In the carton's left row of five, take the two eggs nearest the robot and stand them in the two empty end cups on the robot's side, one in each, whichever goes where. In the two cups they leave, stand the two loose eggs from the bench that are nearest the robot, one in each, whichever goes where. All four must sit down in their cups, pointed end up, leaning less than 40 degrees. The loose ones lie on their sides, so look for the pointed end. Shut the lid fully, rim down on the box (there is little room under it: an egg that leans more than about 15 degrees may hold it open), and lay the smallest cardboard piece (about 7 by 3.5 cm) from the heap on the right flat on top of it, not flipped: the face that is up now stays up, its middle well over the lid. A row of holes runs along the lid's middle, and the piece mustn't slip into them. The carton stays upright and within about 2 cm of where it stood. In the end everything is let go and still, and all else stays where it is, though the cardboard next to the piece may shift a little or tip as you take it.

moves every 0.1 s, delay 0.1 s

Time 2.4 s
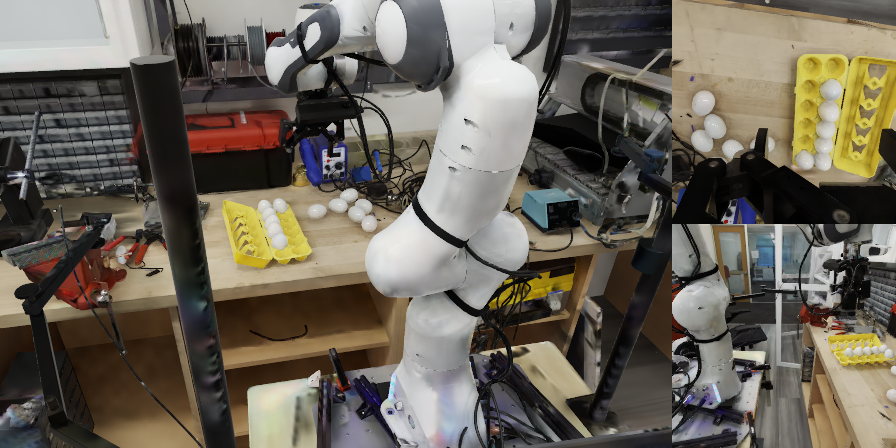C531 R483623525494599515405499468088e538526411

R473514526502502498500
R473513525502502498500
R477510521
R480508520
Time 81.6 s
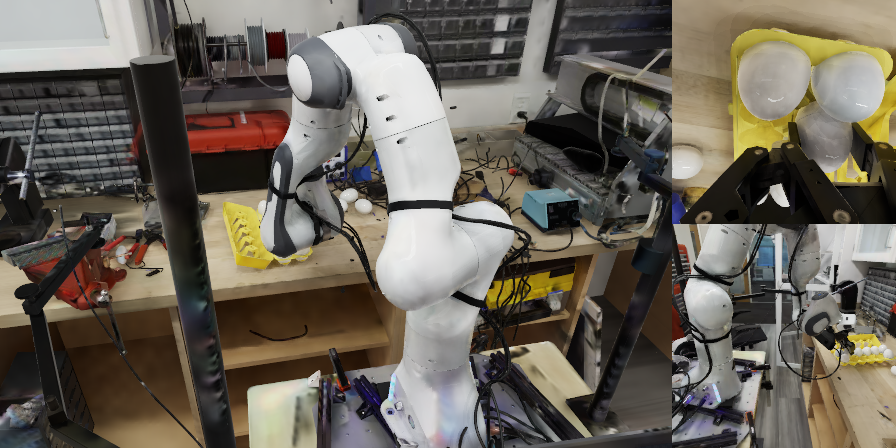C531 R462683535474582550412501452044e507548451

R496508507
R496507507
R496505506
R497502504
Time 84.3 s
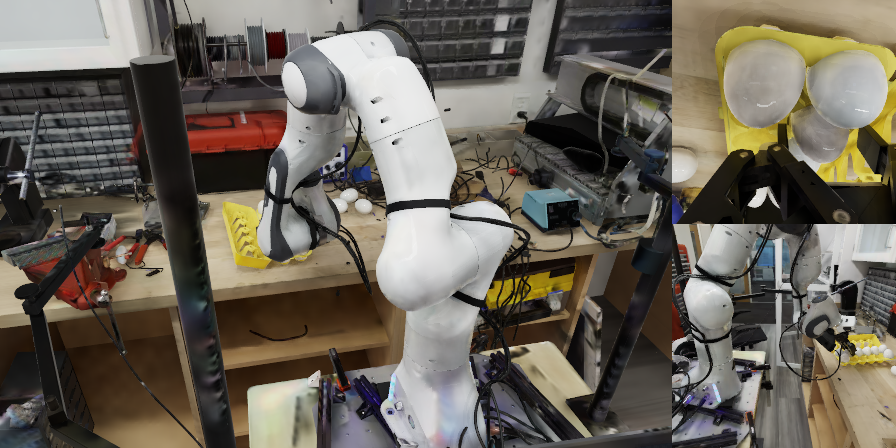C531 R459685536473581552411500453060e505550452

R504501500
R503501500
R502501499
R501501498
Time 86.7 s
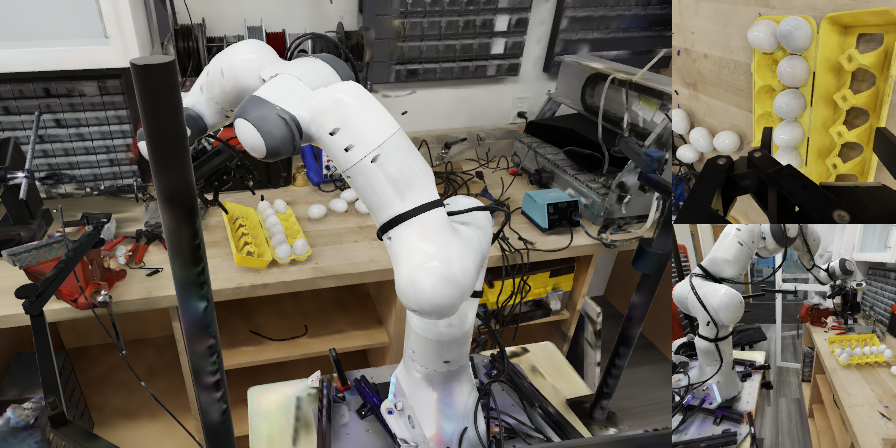C531 R437660536552585514420553471081e484565444

R481528515507502494500
R486519512505501497500
R488512508504501498500
R490508506503501499500
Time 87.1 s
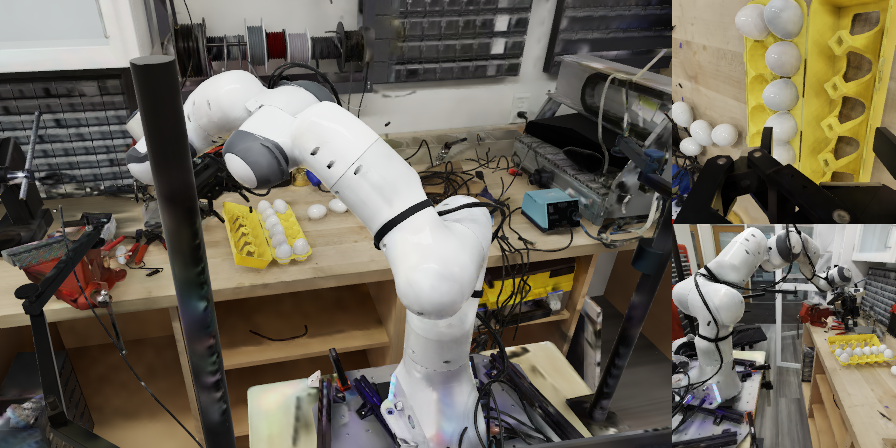C531 R435665539555582517423558474081e479575446

R490508504503501499500
R491510503503501499500
R492511503
R492511503
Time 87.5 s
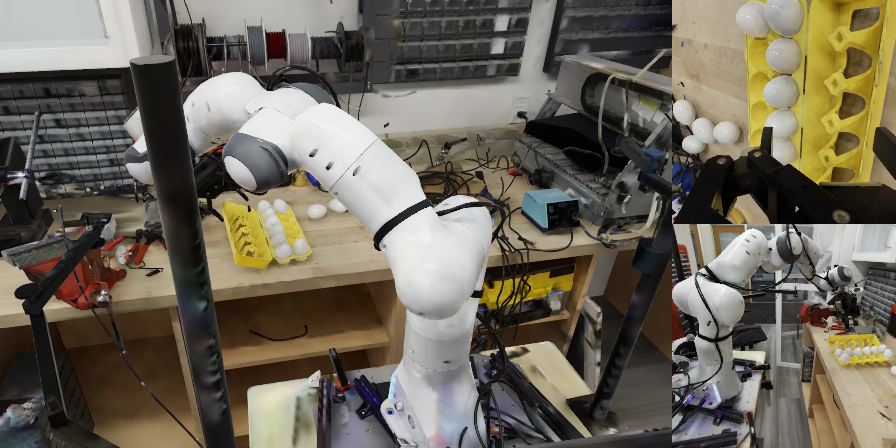C531 R434665539556581517423558475081e478576446

R493507503
R495502502
R497498502
R499497501
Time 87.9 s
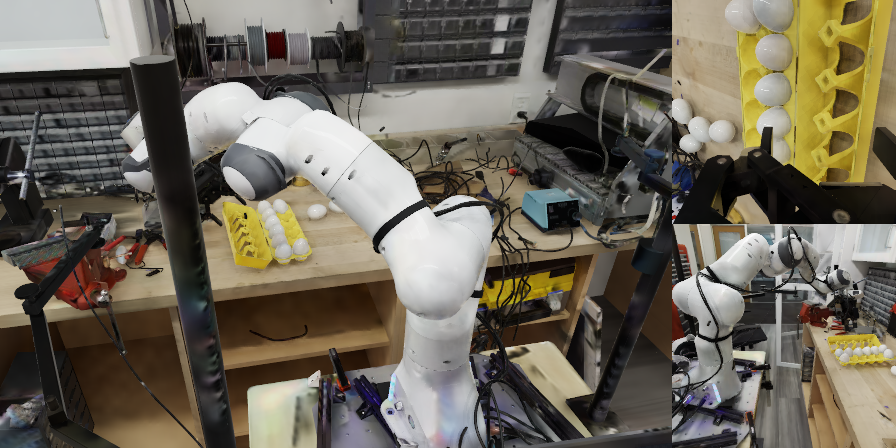C531 R432667540557580519423560476081e477580447

R500497500
hold
R501500497
R501501497
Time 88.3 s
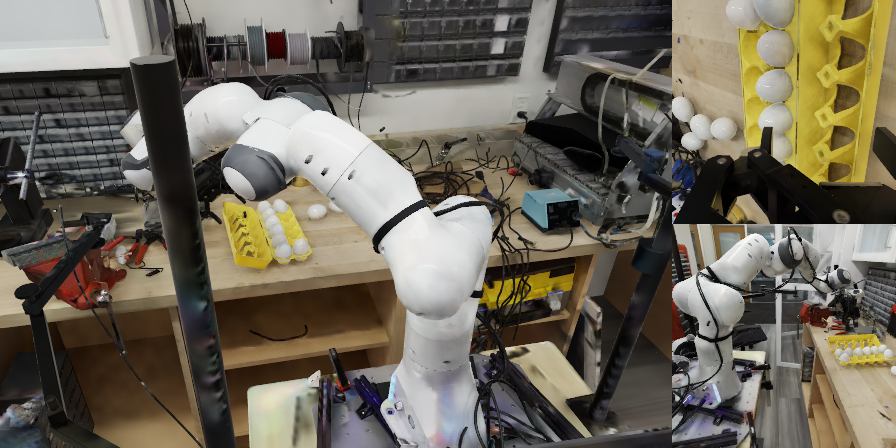C531 R432667540556580519423559476081e477580447

R501501497
R501500497
R501500497
R502500498
R502500498
R502499499
R502499499
R501499499
R501499499
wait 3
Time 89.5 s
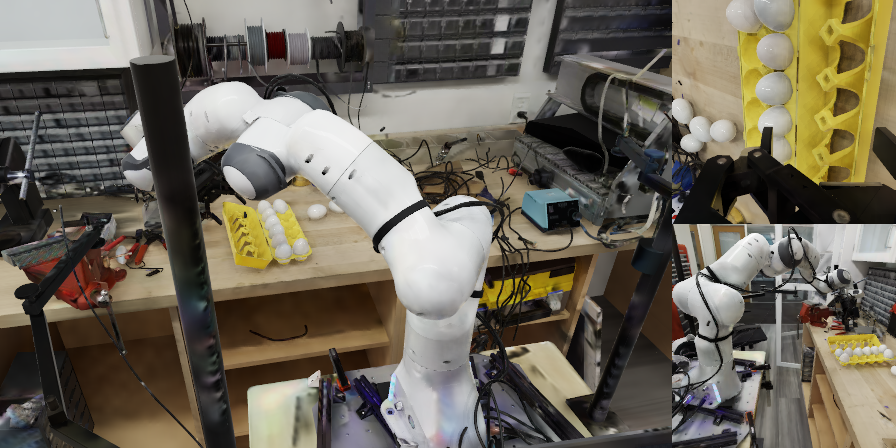C531 R433667540557580518423559476081e477579447

hold
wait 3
R499507501
R499514501
R499529502
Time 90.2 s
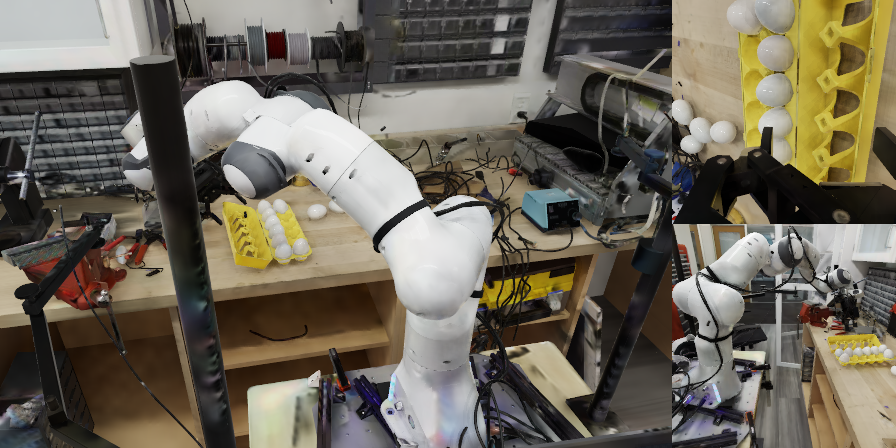C531 R433667539557581518423559476081e477580447

R499541504
R501549507
R504552509
R511544511
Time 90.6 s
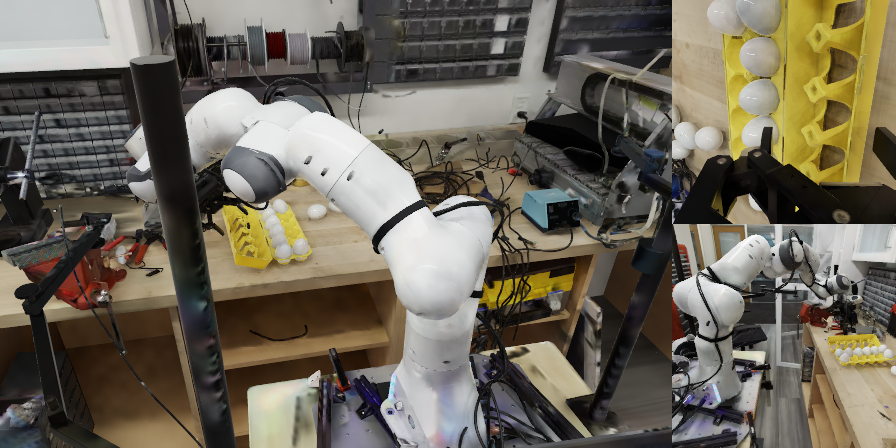C531 R434678539557580518424559474081e477582448

R517533513
R514510511
R509491508
R505477506
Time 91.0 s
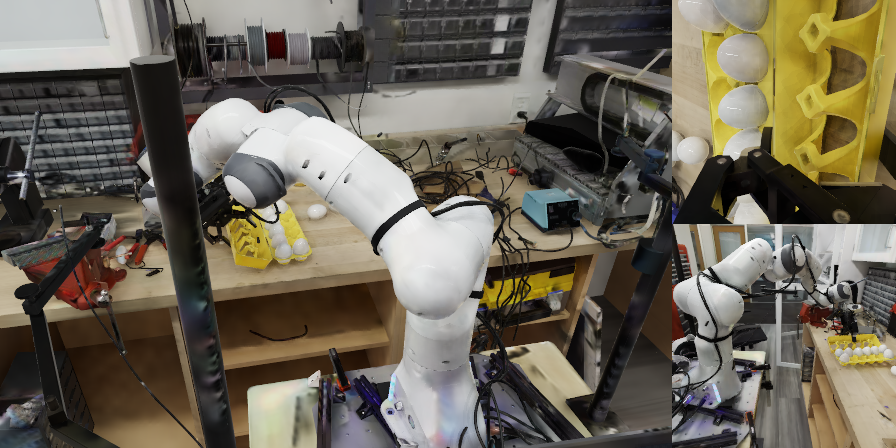C531 R438685541557580517424559475081e477584449

R505469504
R509466504
R513466503
R517468503
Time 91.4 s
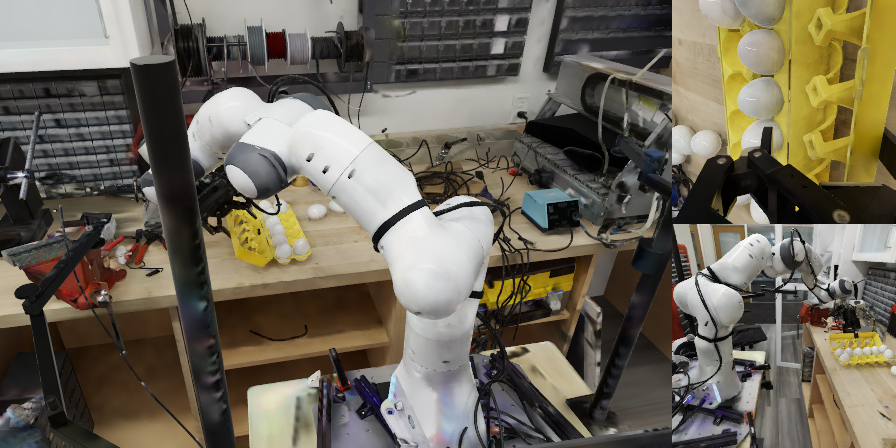C531 R439677543555582518422558476081e479579448

R520469503
R522470504
R524471504
R526473505
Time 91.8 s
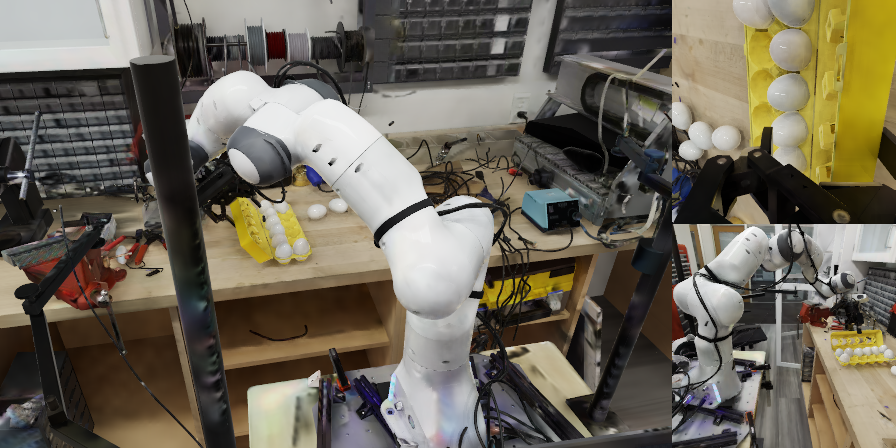C531 R443669544555582518422558476081e481572447

R527475505
R529478506
R529480507
R530484508
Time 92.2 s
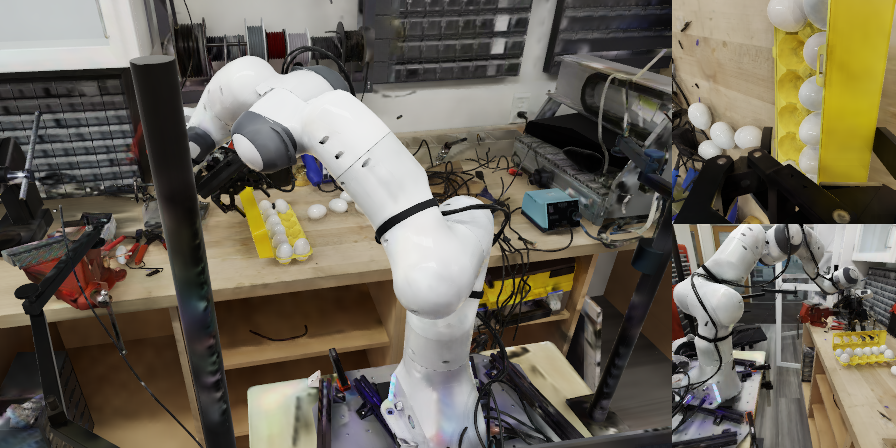C531 R450663546556581518423559476081e484567447

R530486509
R531490510
R532493511
R532497512
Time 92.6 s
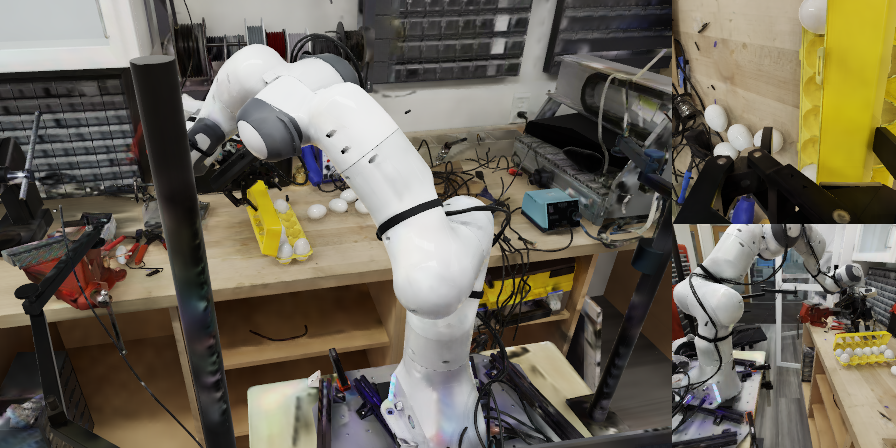C531 R458660548557581518423559476081e487562446

R532501513
R531504513
R529506513
R522504511
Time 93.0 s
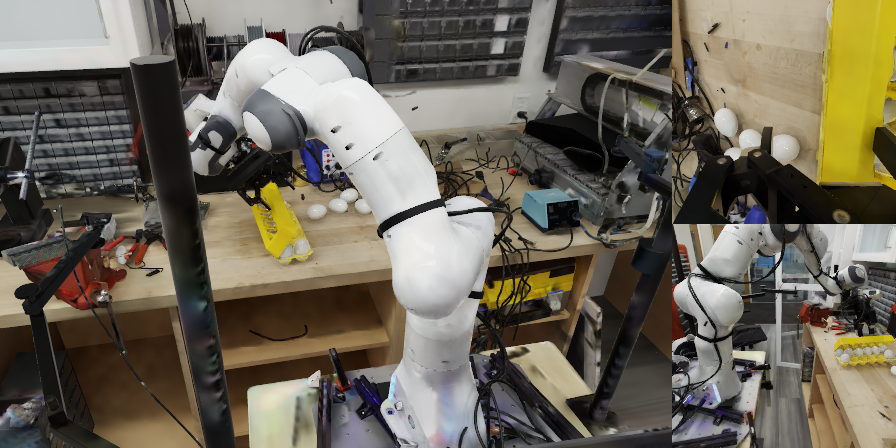C531 R466662550557581517423559476081e489559446

R518504510
R515503510
R514502510
R513501511
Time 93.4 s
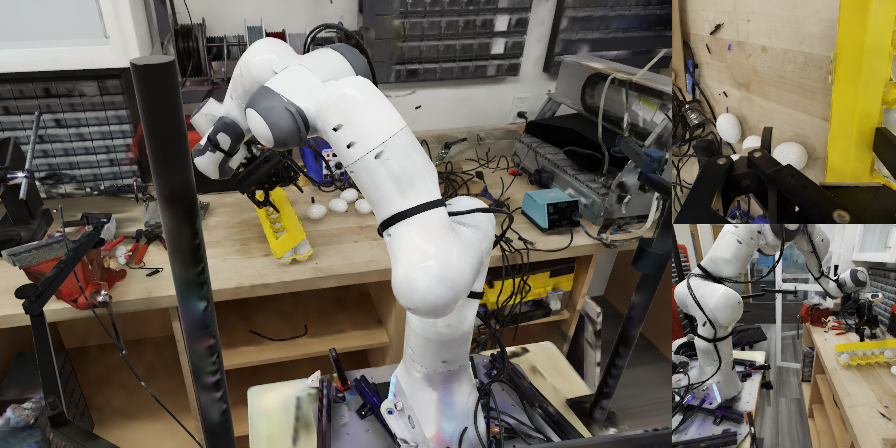C531 R471665551557581517423559476081e490559447

R511500510
R510500511
R510500511
R511500511
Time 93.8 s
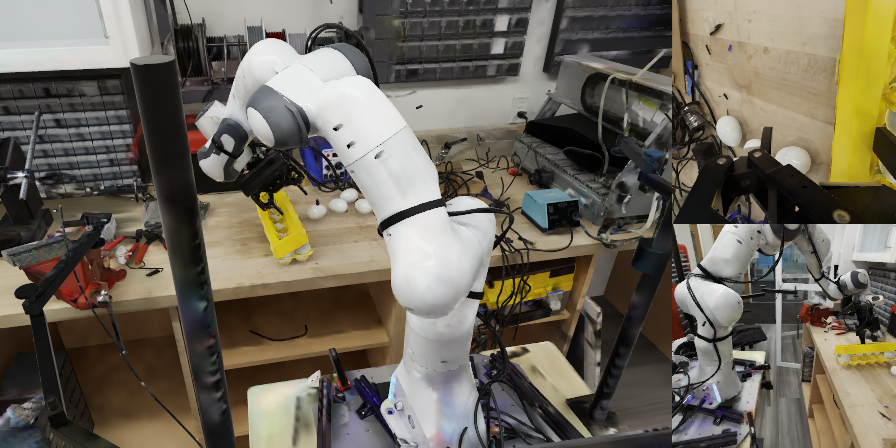C531 R473666552557581517423559476081e491559447

R509499511
R507497510
R505496510
R504495510
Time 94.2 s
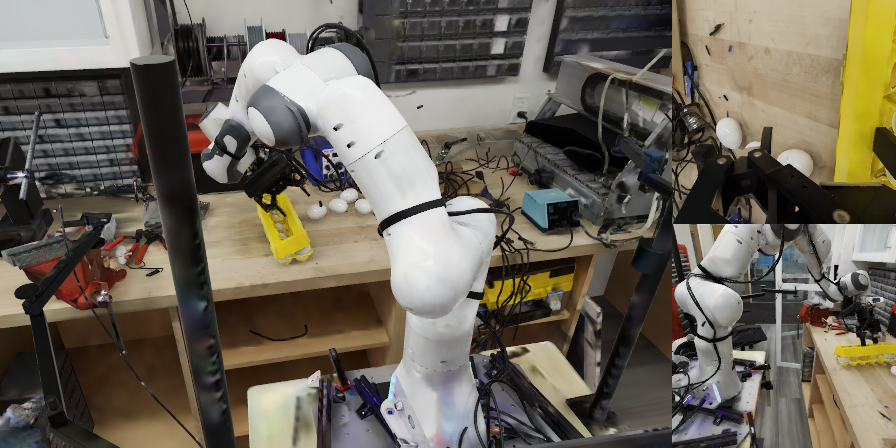C531 R474667552557581517423559476081e491559448

R504495510
R504495510
R503496508
R502497505
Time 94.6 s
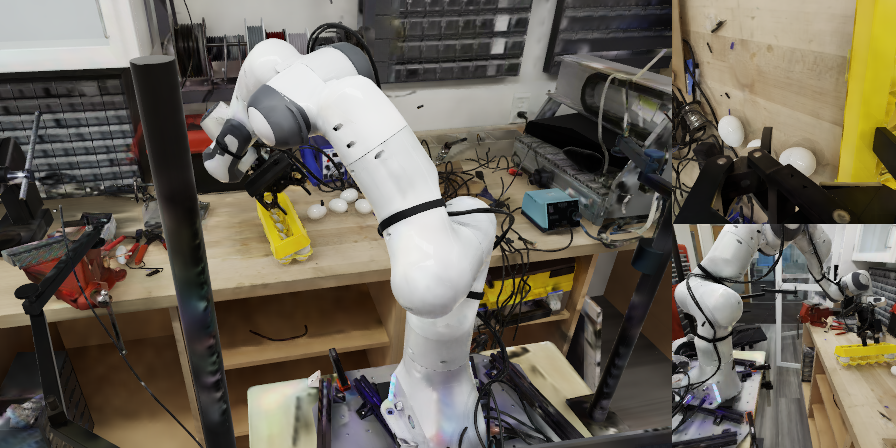C531 R475666554556581518423559476081e491559448

R499498503
R498499501
R498500500
R498500500
R498500500
R498500500
hold
R501502501
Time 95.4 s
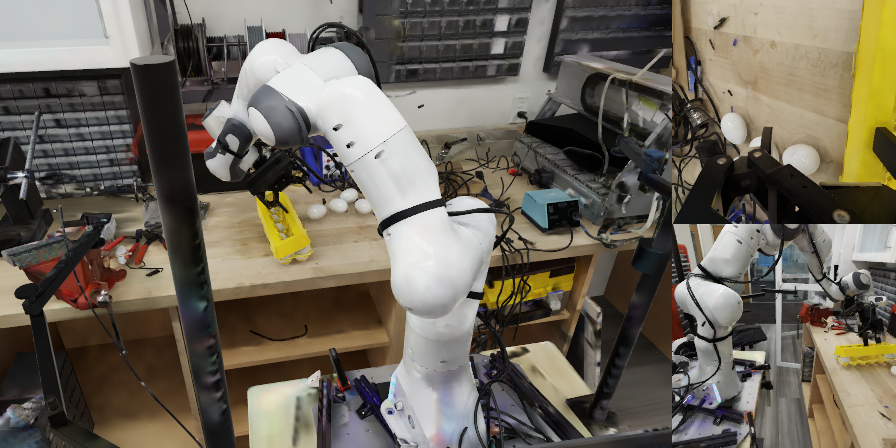C531 R475666554556581519423559476081e491559448

R503504502
R504505502
R505507502
R506510503
R507510503
R508513503
R508515503
R508514502
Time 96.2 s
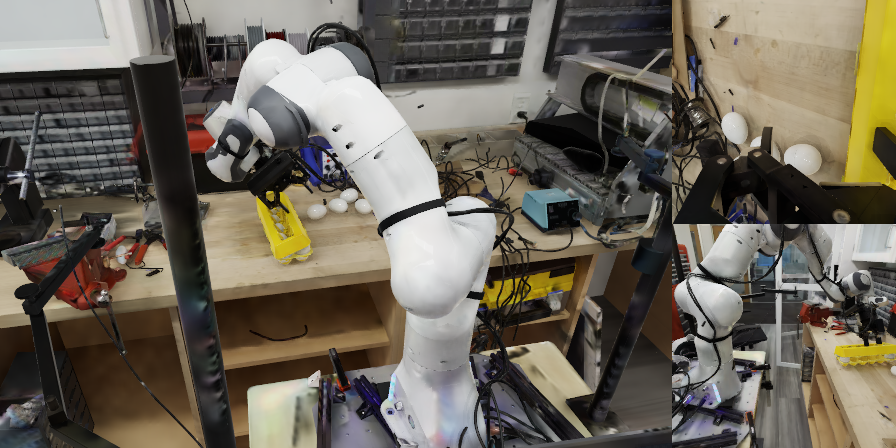C531 R476667555556580519423559476081e491559448

R508515502
R508515502
R507514502
R507515502
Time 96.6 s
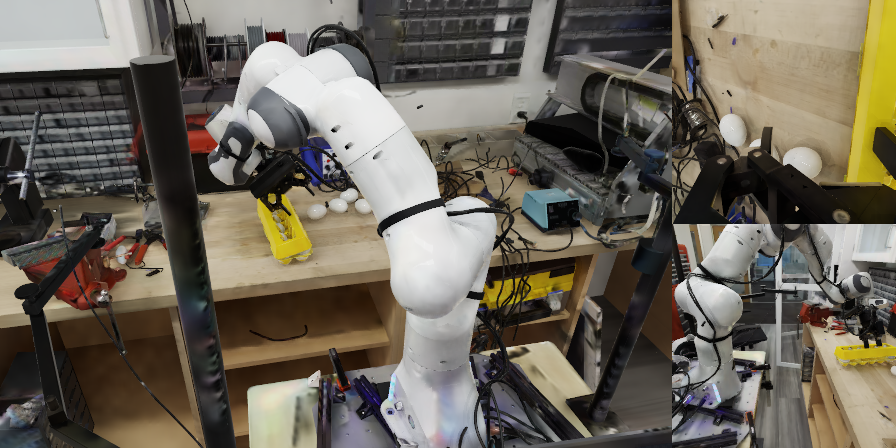C531 R477669555556580519423559476081e491560449

R507516502
R506515502
R506515502
R507516502
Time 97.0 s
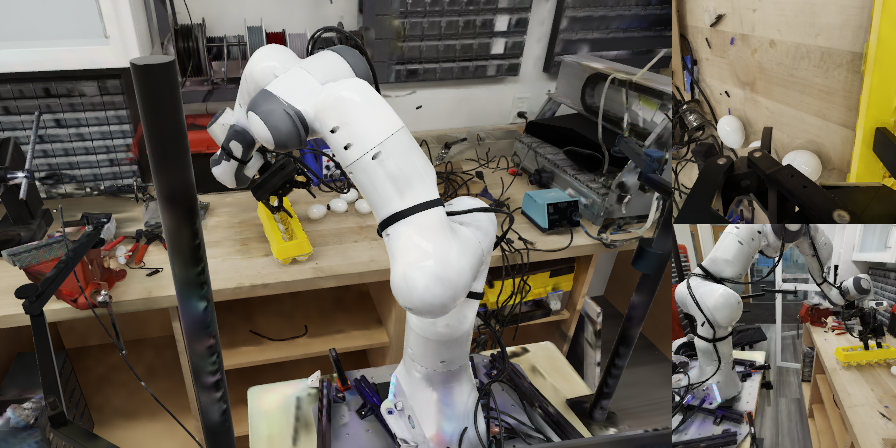C531 R478671556557580519424560476081e490560449

R506514501
R505512501
R504510501
R500500500500500500500
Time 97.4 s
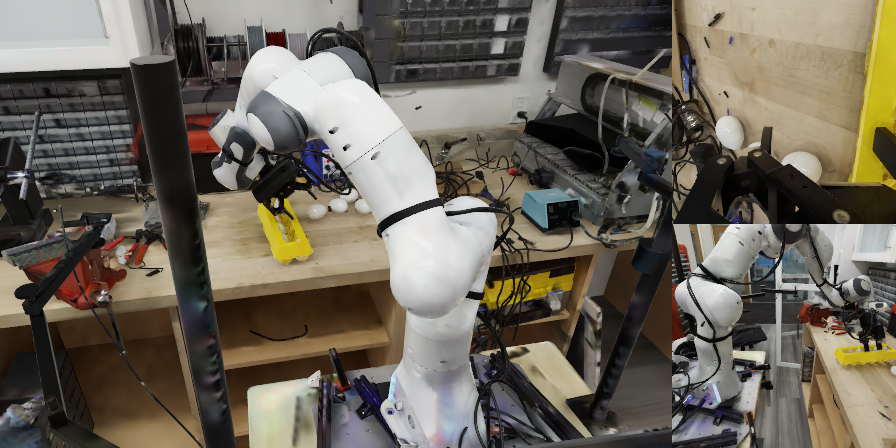C531 R479672556557580519424560476081e491560449

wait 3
R500494500
R500487500
R504471501
R510458501500501501500
R525460502501504502500
R538469503501507504500
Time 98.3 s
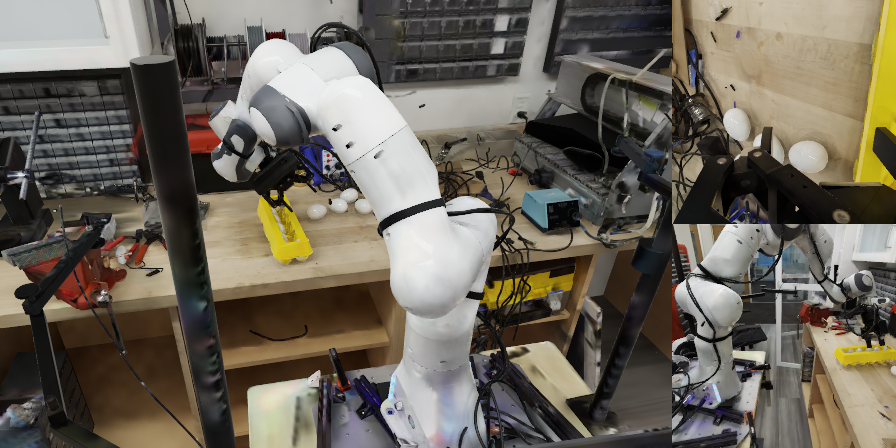C531 R479663559555581521422558477081e493557448

R547481501501508505500
R552494501500508506500
R552501502501508508500
R550505503501508509500
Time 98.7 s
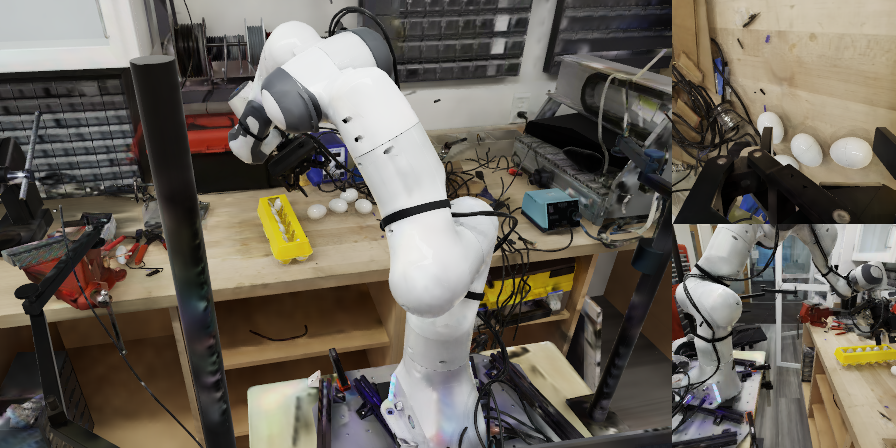C531 R493657562553583518418556485081e499552448

R535505499501506508500
R533505498500506508500
R533505499500507509500
R538505501501508510500
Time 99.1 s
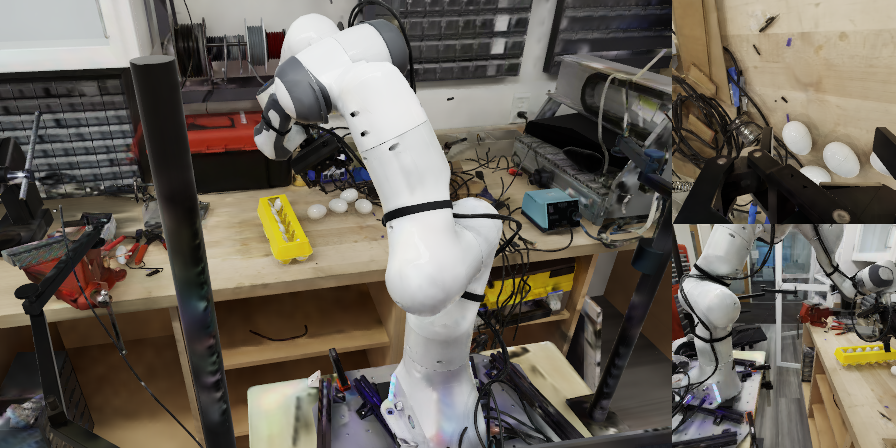C531 R505658564550585516415552491081e504549450

R530504500500506509500
R533504500500506509500
R534504501501507510500
R539504503501508510500
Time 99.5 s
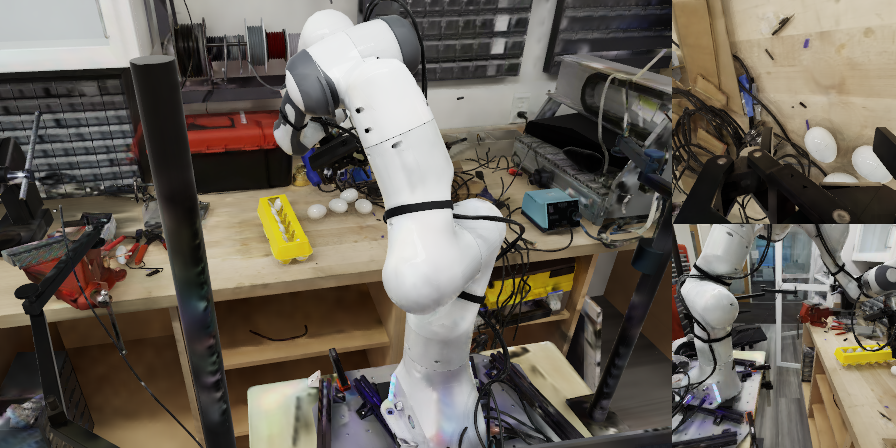C531 R516658567545588515411546498081e508548452

R530504501500507508500
R532504501500507508500
R533504502501507509500
R538505504501508510500
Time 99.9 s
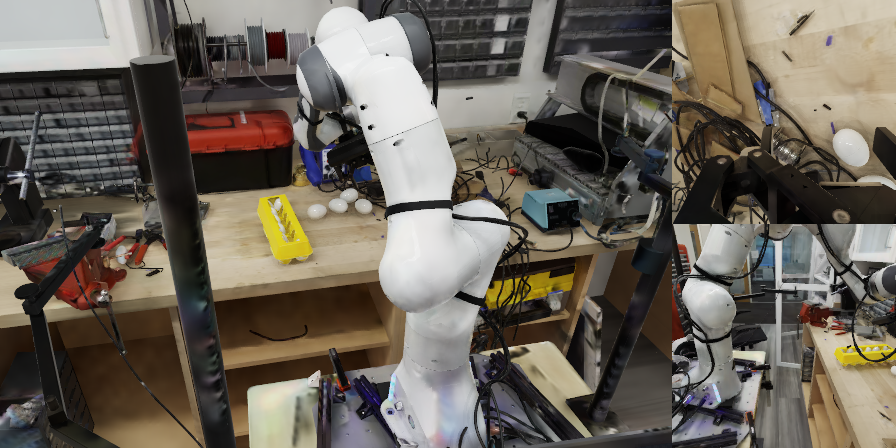C531 R528659569541590513409541505081e513547454

R530504502501507508500
R532503503501507508500
R532503504501507509500
R537504506501508510500
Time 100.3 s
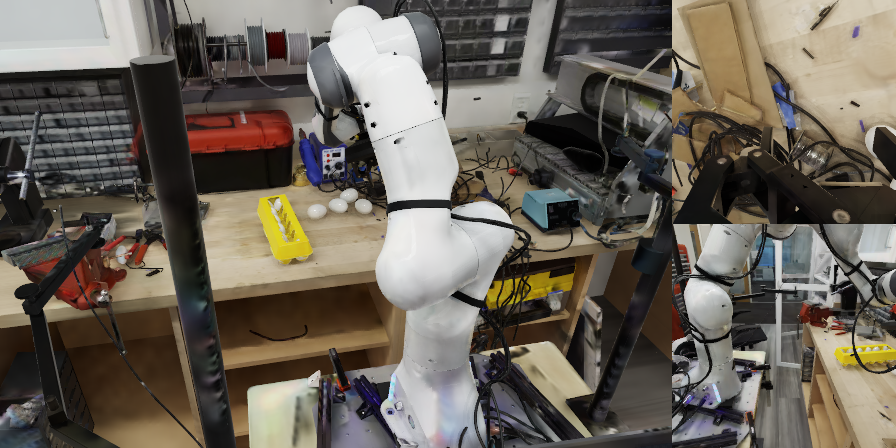C531 R539659572537592511407536512081e517547456

R528503504500506508500
R530503506500507508500
R530503509500508508500
R534504512501509509500
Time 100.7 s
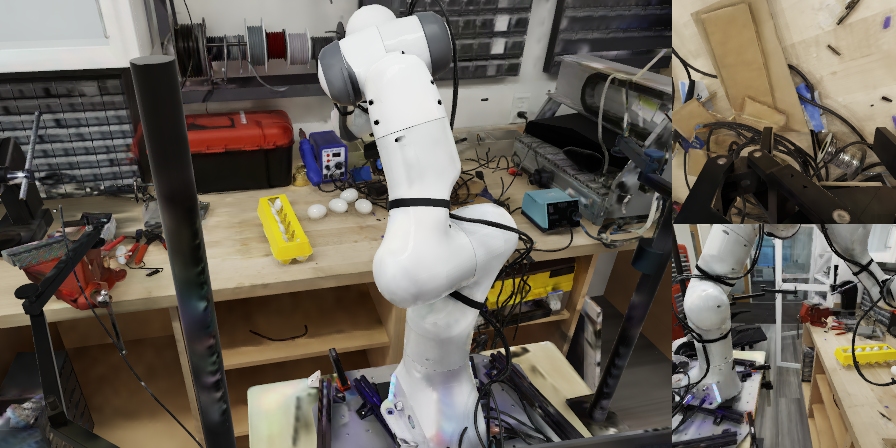C531 R550659573532594509406530519081e521547459

R526505511500507507500
R528507512500507507500
R526509513499506507500
R526509513499506506500
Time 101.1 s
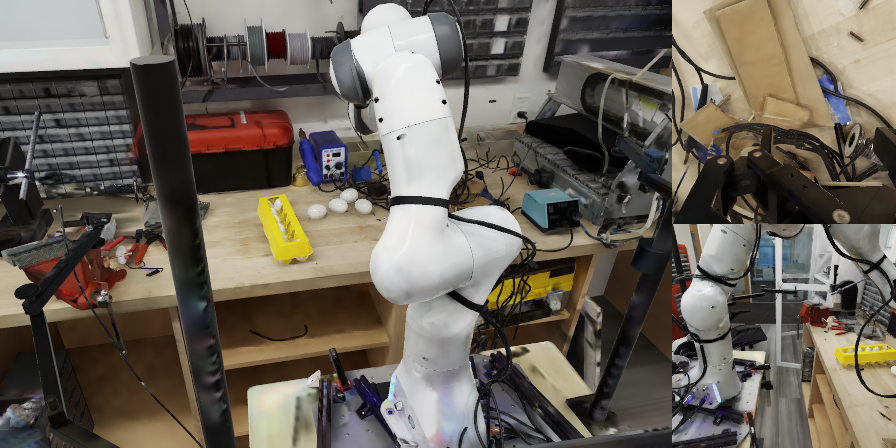C531 R560658575527596508406524526081e526548461

R521509511499506505500
R516513509498505505500
R510516507498504504500
R507518506498503504500
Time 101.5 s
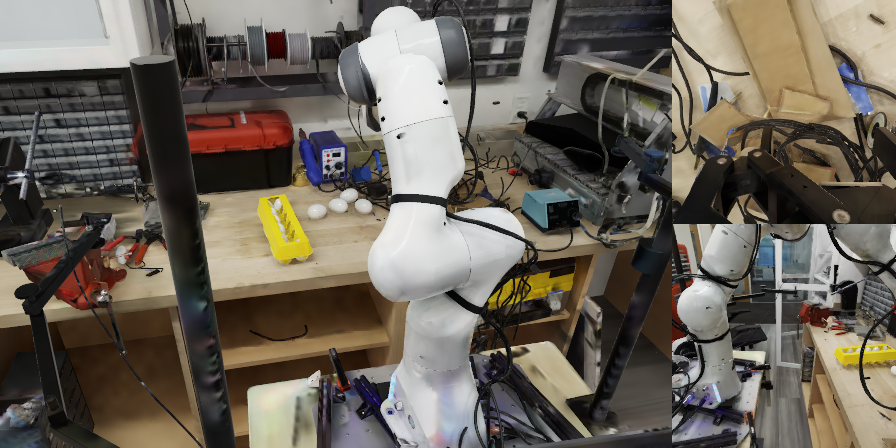C531 R568660577524597508407521530081e529550464

R506518506498503504500
R505516506498503504500
R503513506498502503500
R502513505498502503500
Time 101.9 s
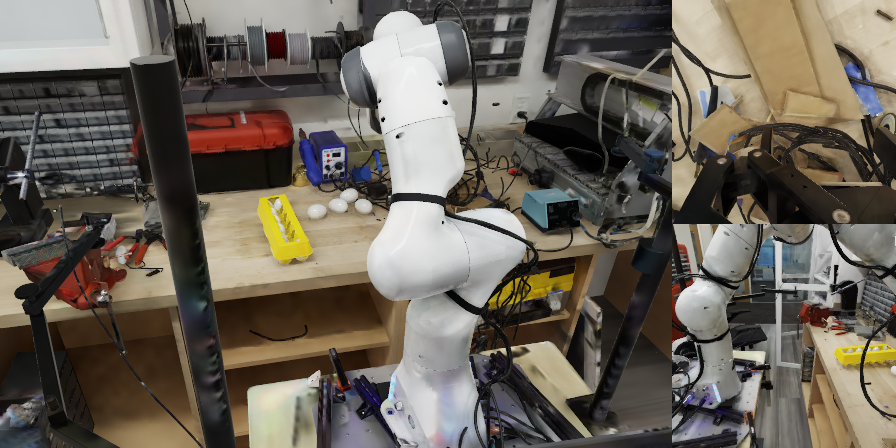C531 R570663578523597507407520532081e529552466

R500514504498501503500
R499516504498501503500
R499514504499501502500
R499511504
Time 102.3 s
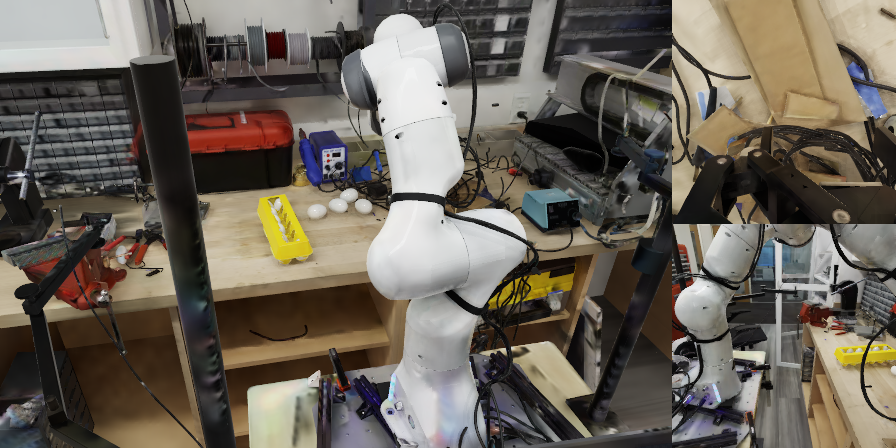C531 R570665578523597506407520532081e530553467

R499509504
R499507505
R499507505
R499507505
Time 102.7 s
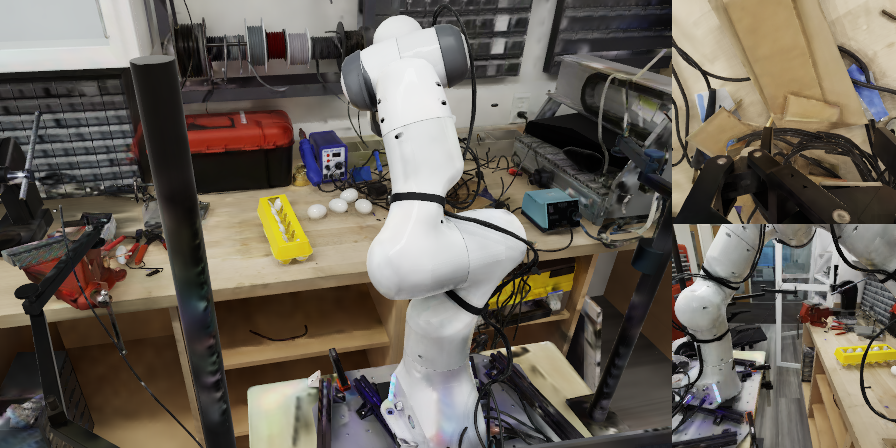C531 R570665578523597506407520532081e530553468

R500507504
R501505503
R501503502
hold
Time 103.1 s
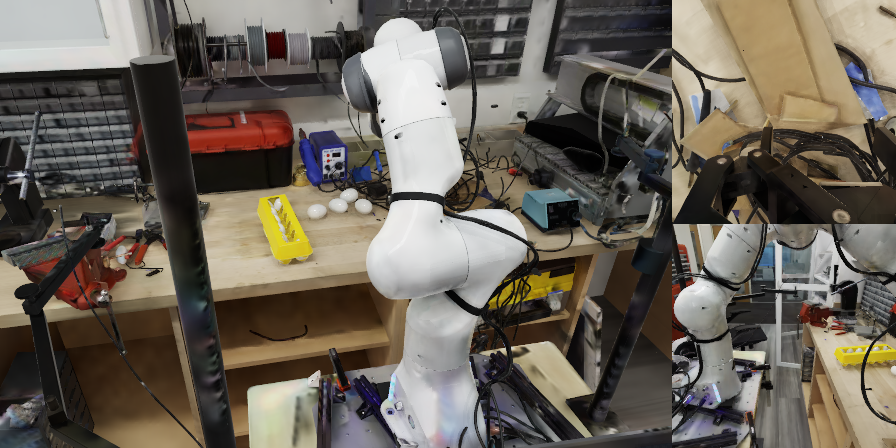C531 R570667579521598506407518533081e530554469

hold
R499499499
R499499498
R499499498
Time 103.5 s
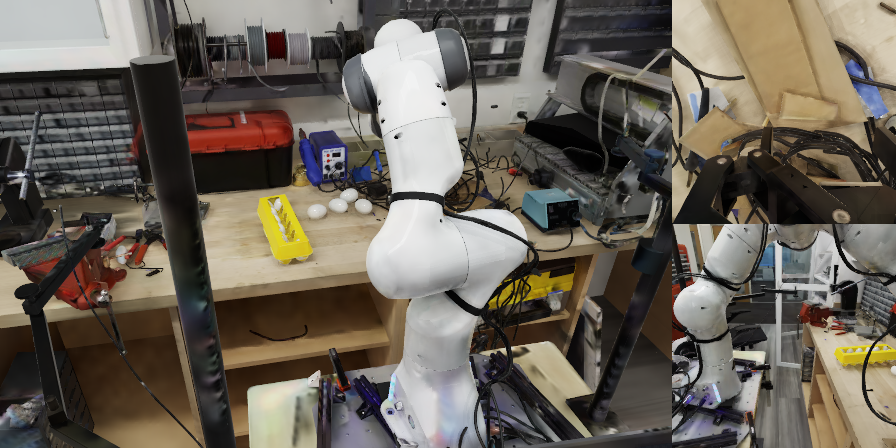C531 R570667579521598506407518532081e530555469

R499499498
R499499498
R499499498
R499499498
R499499498
R499499498
hold
Re505498499
Re505498499
hold
R503497499
R503497499
R503498499
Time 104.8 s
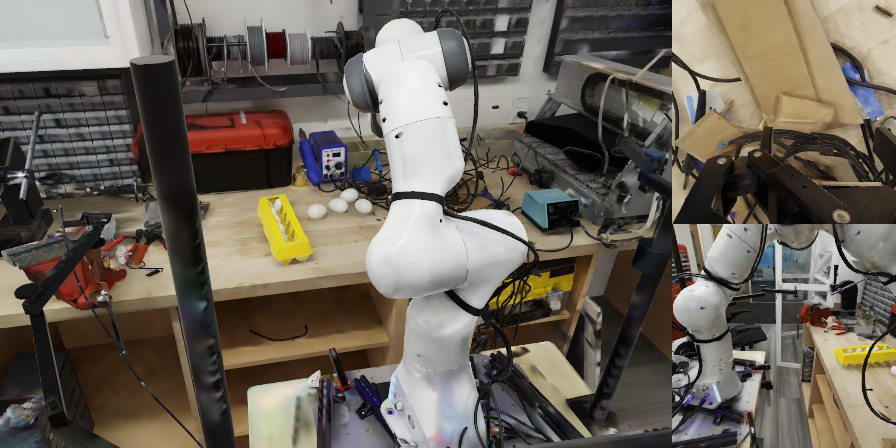C531 R569667579520598506407518532081e531555469

R501499499
hold
R499501498
R500501498
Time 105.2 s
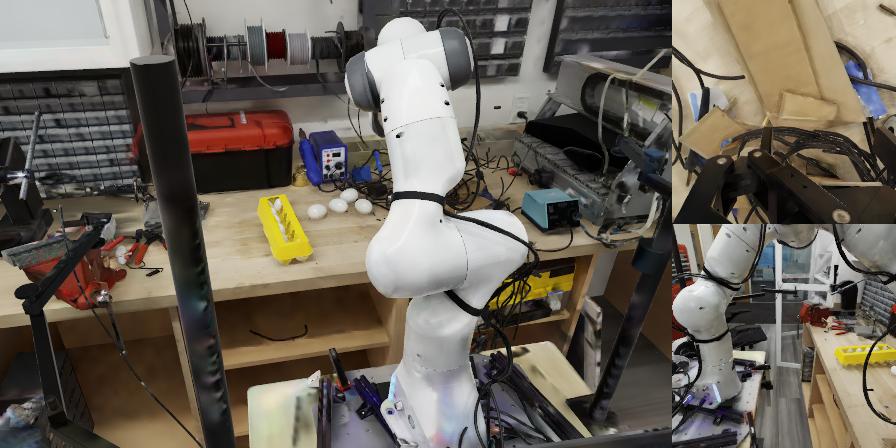C531 R570667579521598506407518532081e531554469

hold
hold
hold
R502507498
R504512498
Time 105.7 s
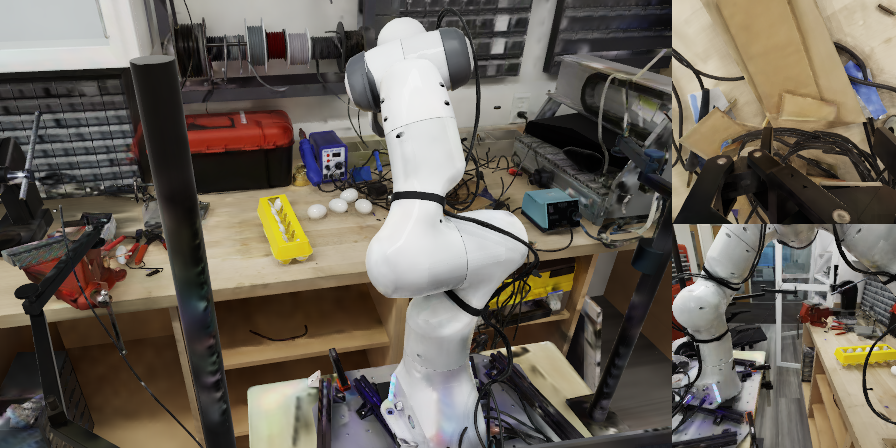C531 R570667579521598506407518533081e532554469

R508525499500499500500
R510534501
R510532504501498500500
R510534507501497500500
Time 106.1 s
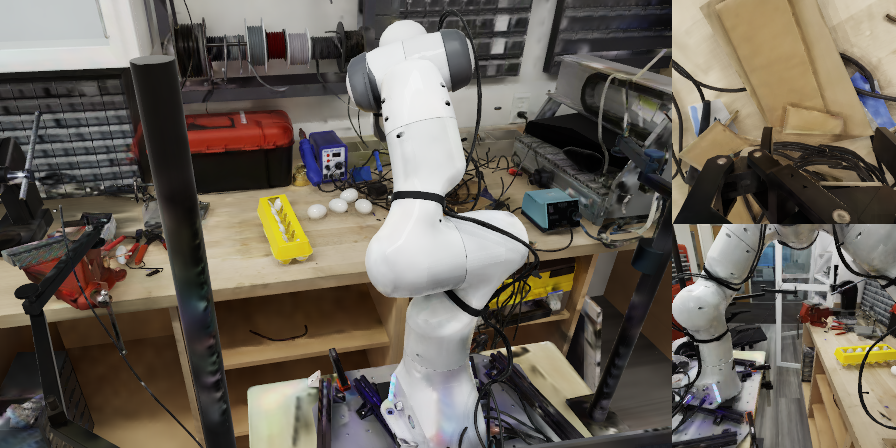C531 R572673576521598503407519533081e532556470

R508531510502497500500
R507529511502497500500
R506523512503497500500
R505520513503497500500
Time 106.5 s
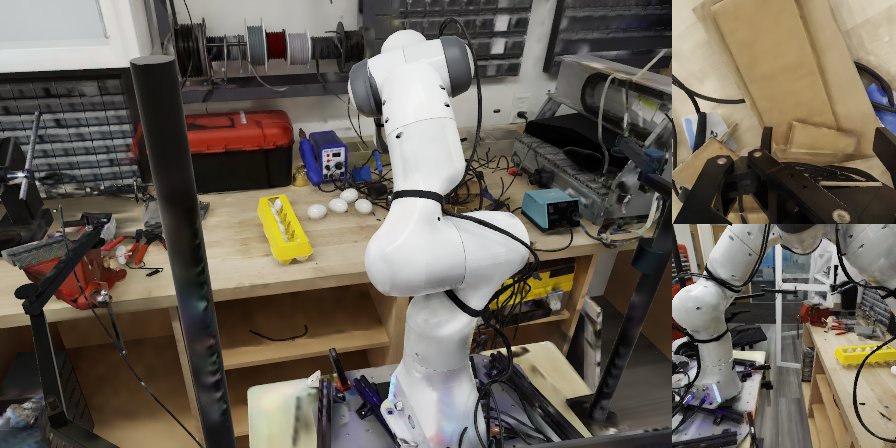C531 R574680575522598502408520533081e533559472

R504518513503497501500
R504517513503497501500
R504517514503497501500
R504517514503498501500
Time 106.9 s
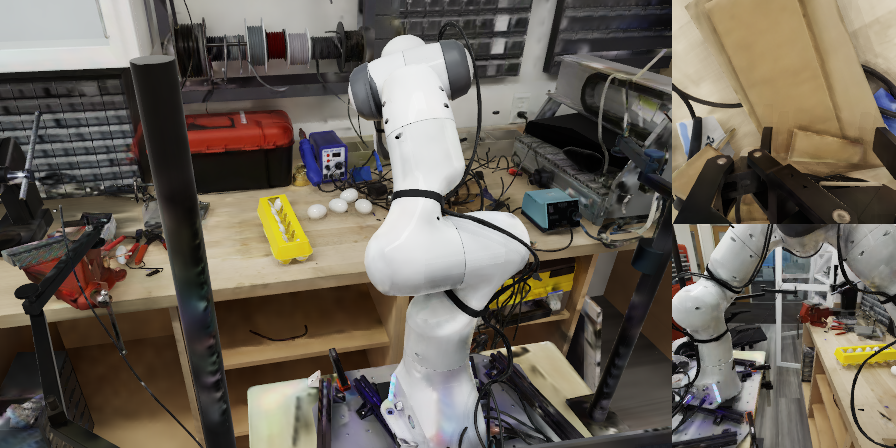C531 R574683575522598503407520532081e533560474

R503517514503498501500
R503516515503498501500
R502513515503498501500
R502511515503498501500
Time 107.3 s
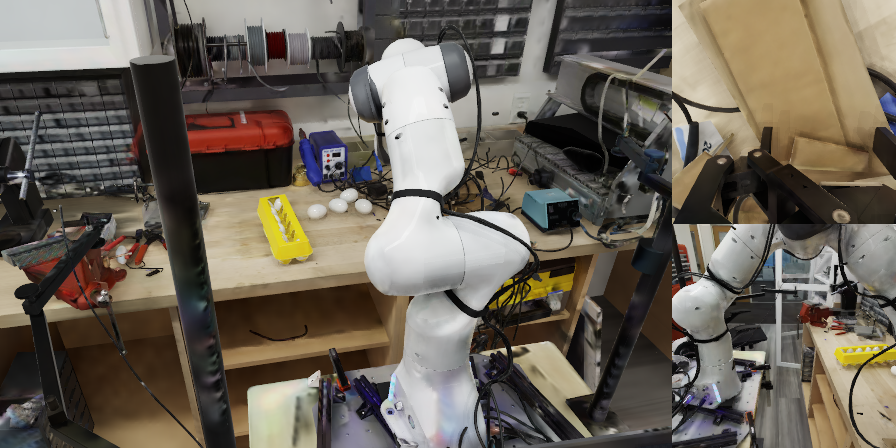C531 R575686575522598502407520532081e533561475

R502509515503498501500
R502508515503498501500
R502507514503498501500
R502507514503498501500
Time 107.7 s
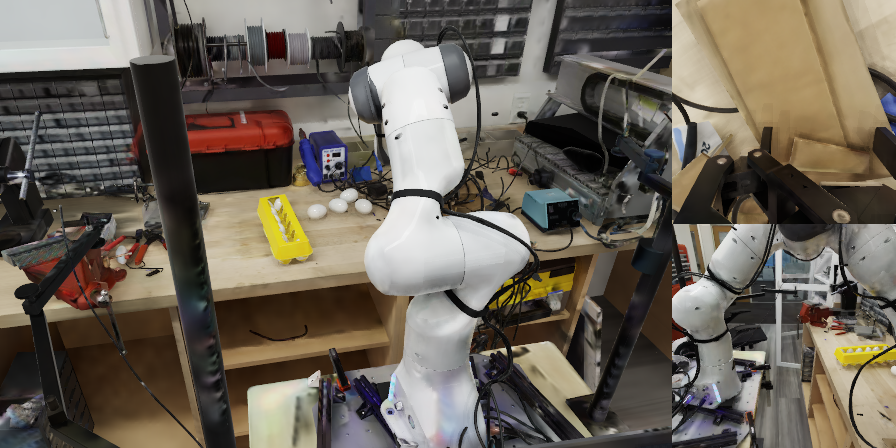C531 R575686576522598503407520532081e533562475

R502507512502498501500
R502506508
R502503505
R501500502
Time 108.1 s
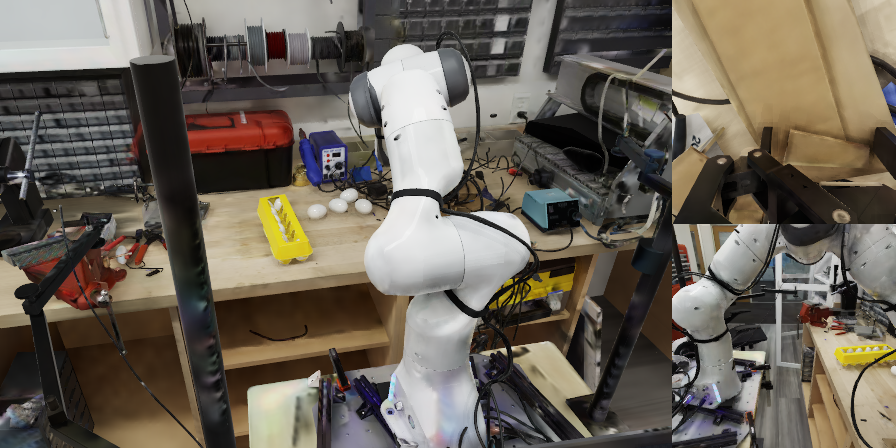C531 R575688579521598505407518531081e533564476

hold
R500497499
R500498498
R500498498
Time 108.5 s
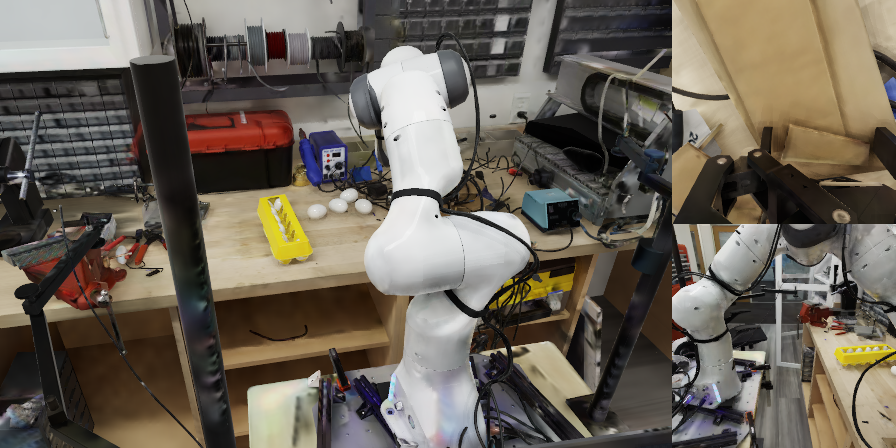C531 R575688580521598506407518531081e533565477

R500498497
R500498497
R500498497
R500499497
R500499497
R499499497
R499499497
R499499497
R499499497
R499499497
R499499497
R499499498500500500460
R499499498500500500460
R499499499500500500460
R498501498500500500460
